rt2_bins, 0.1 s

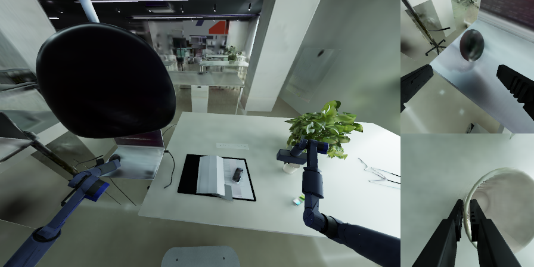R 661 -638 72, 23 -29 -93, -43 -89 17, 7. L 560 520 204, 63 39 -67, 52 -85 0, 82. Base. Camera 175 1 755, 78 -2 -63, -2 -100 0

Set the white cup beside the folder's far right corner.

0 130 130 136 128 127 129 237 128 128 128 128 128 128 0 128 128 128
